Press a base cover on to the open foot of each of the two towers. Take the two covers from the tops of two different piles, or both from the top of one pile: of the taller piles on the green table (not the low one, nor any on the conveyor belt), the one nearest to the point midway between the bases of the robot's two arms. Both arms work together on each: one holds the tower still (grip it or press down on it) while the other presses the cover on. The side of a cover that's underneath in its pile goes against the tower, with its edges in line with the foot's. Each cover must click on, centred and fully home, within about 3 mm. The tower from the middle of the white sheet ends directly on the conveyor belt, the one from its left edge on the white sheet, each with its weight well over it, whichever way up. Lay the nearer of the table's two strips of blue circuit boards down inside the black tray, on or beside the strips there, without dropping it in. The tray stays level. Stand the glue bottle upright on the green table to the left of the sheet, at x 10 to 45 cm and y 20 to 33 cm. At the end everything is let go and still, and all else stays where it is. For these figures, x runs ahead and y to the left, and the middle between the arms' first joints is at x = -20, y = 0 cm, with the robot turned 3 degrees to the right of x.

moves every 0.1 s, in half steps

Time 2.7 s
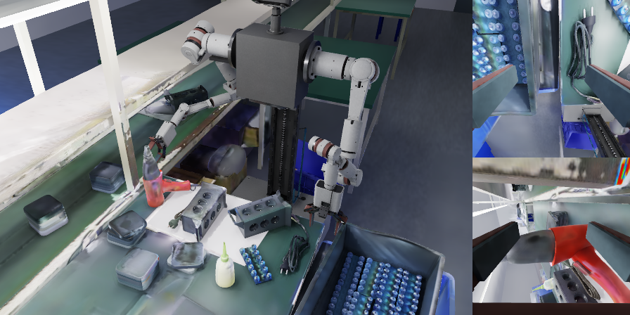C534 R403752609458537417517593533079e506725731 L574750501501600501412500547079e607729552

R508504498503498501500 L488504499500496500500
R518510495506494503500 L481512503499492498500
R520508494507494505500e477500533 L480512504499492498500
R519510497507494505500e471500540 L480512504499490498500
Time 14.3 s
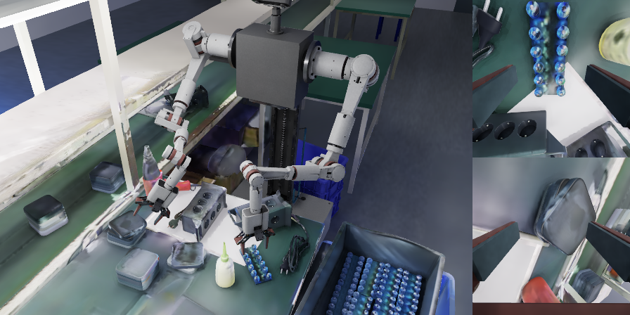C534 R409772537444583498417444499079e440715624 L516776502500600500406500467079e587718545

R497502504
R496502505
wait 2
R494510501501500502482 L502512499
R488518499501500502482 L502524499
R488520502500500500487 L504528498
R488520502 L506528499500498500500
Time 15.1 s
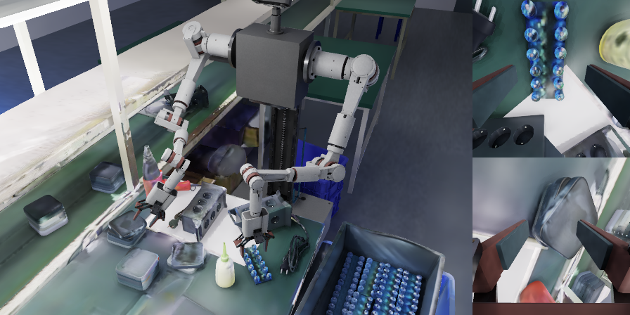C534 R407775537443582498418443498060e439716625 L515780501499600500406499466079e588718546

R488520502 L506526499
R489518501 L504526500
R489516501 L504528500
R489516501 L502526499
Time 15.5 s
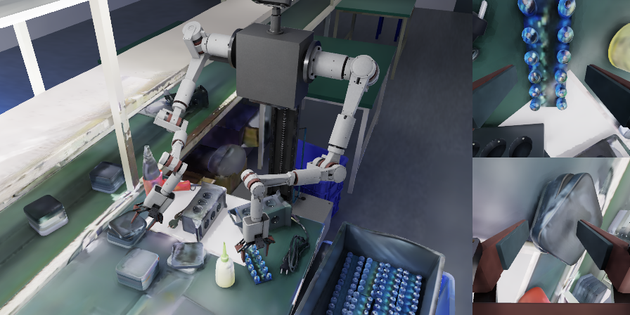C534 R405778537443582498418443498060e439716625 L516785501499600500406499466079e589720547

R494510501500500500486 L502526499
R498504501500500500486 L501528502
R500502500500500500491 L501522502
R500500500500500500489 L501510502500500500490
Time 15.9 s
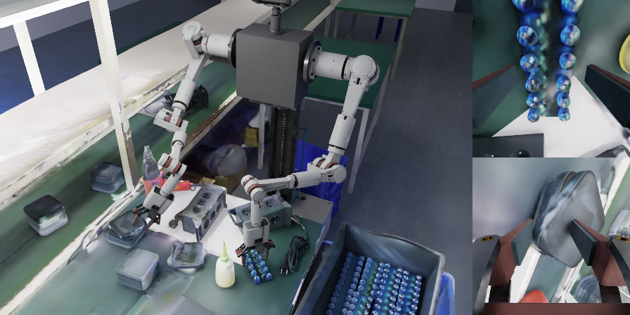C534 R404779537443582498418443498046e438717625 L516790500499600500406499465079e590721547

R501500502500500500490 L500502500500500500490
R503496501500500500489 L500500500500500500482
R502490499500500500494 L500500500500500500488
R500482500500500500487 L500502500500500500483
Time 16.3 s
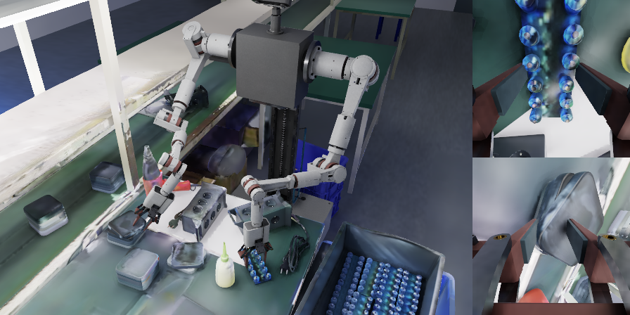C534 R404778537443582498418443498035e438716625 L517790500500600500406500466060e590721548

R503474501500500500488 L500500500500500500488
R500476500500500500480 L500488500500500500489
R499480498500500500483 L500476500500500500489
R497480499500500500486 L500472500
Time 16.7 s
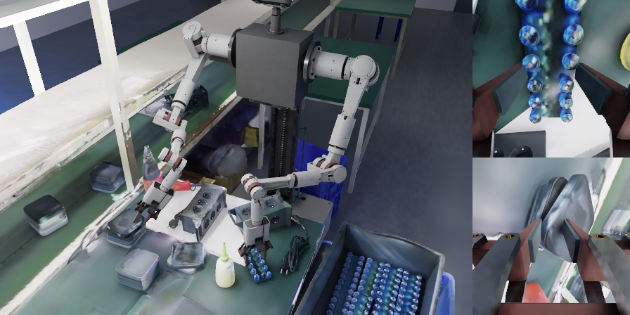C534 R404773537443582498418443498027e438716625 L517788501500600500406500466060e590721547

R497480499500500500487 L500474500
R500484500500500500488e508500498 L499478498
R496480500500500500482e506500499 L499478498
R494476501500500500484 L500474500
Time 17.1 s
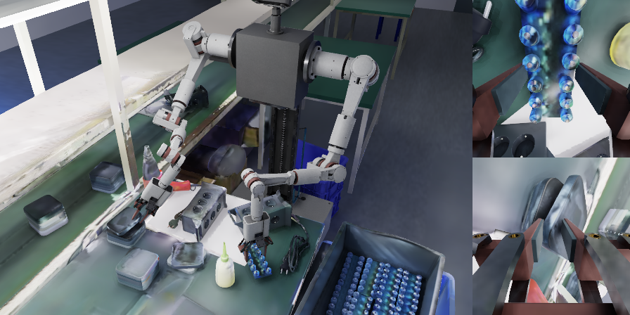C534 R403769537443582498418443498023e438715625 L517784501500600500406500466060e589720547

R493474499500500500485 L500474500
R490474498500500500485 L500476500
R490474498 L499474498
R488476499500500500480 L499486498
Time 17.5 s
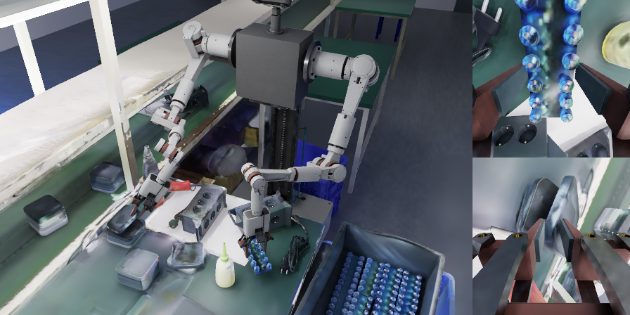C534 R402764538443582499418443498019e436714624 L517778501500600500406500466060e589719545

R484476499500500500481
R482476500500500500482
R481476499
R484478499
